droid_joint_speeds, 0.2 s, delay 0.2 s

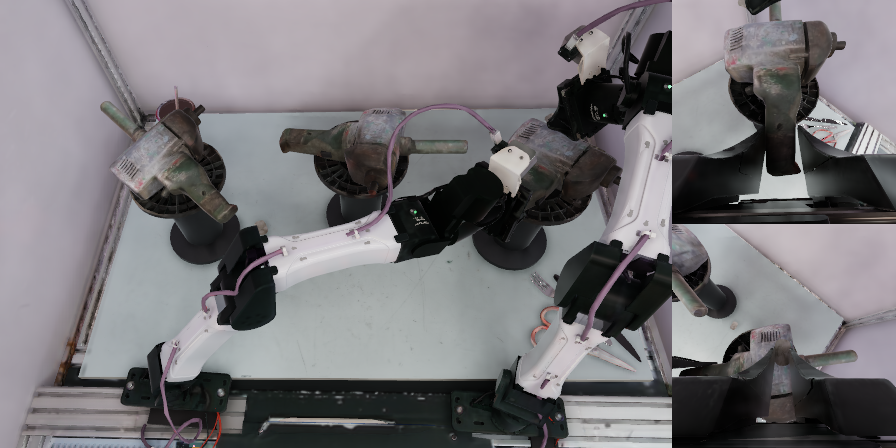R joints -20 103 119 -65 -40 -47, 432 -356 330, 67 47 -57, 64 -76 13, 24. L joints -67 132 124 -11 -15 -13, 301 -281 247, 63 -71 -31, -71 -69 13, 47. Camera -192 -49 967, 52 8 -85, 8 -100 -4

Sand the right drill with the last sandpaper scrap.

[-0.14, 0.10, 0.08, 0.01, -0.11, 0.50, 1.00, 0.00, 0.00, 0.00, 0.00, 0.00, 0.00, 0.99]
